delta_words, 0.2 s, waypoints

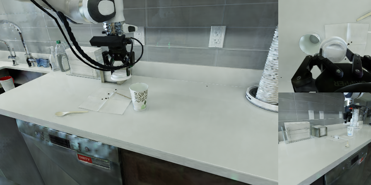R -97 280 722, 2 100 -1, -93 2 36, 73. Camera 444, -2 46 89, 100 5 0

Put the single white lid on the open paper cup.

R right 31 up 6 near 2 cw 1 tipleft 1 close 17
